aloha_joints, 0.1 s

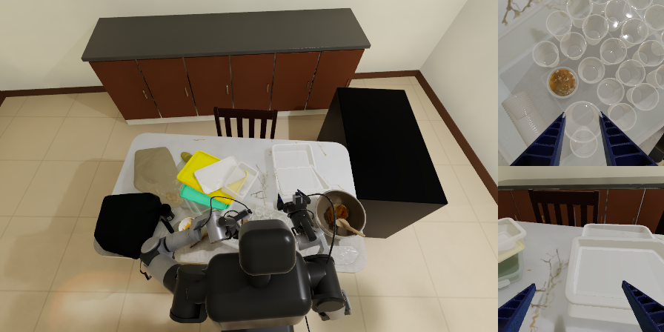R joints 11 -19 6 -136 -10 39 -80, 438 -210 173, 96 16 -25, 16 -99 -2, 103. L joints -39 48 -42 -136 50 84 73, 290 48 103, 24 -40 -88, -86 -50 -1, 41. Camera -88 31 1330, 52 -4 -85, -7 -100 0
[-0.674, 0.844, -0.733, -2.380, 0.877, 1.470, 1.266, 0.40, 0.187, -0.337, 0.103, -2.365, -0.170, 0.680, -1.401, 1.00]

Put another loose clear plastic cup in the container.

[-0.645, 0.838, -0.760, -2.356, 0.837, 1.437, 1.284, 0.36, 0.187, -0.337, 0.103, -2.365, -0.170, 0.680, -1.401, 1.00]
